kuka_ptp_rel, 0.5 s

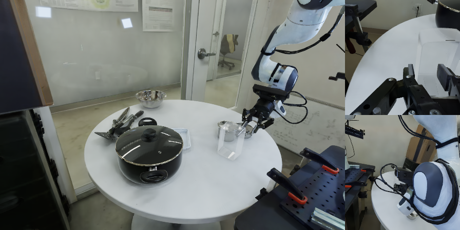R joints -19 51 -17 -106 49 88 10, 412 -89 120, -19 90 -40, 98 20 0, 38. Camera 42 555 515, 73 -51 -45, -56 -83 3

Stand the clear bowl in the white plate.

PTP_REL {A1 1.61, A2 -0.47, A3 1.91, A4 -4.85, A5 2.50, A6 4.34, A7 -1.25}
GRIP(37.8)
